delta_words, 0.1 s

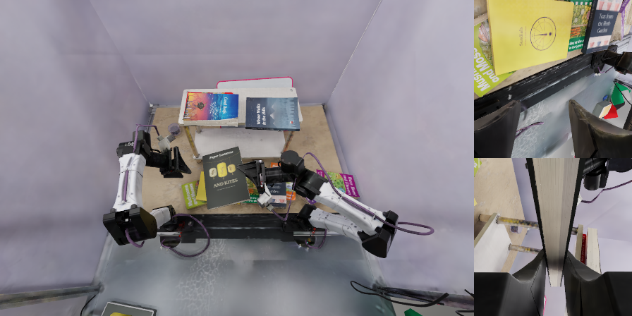R 9 648 314, -98 20 -2, -20 -98 -2, 16. L -227 737 347, 65 73 22, 75 -67 2, 53. Camera 952, -1 87 49, 100 1 0

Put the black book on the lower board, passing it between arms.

R right 18 up 42 near 2 tipaway 5 ccw 2 tipleft 11 close 16 L right 32 up 34 near 13 cw 2 tipright 8 open 3
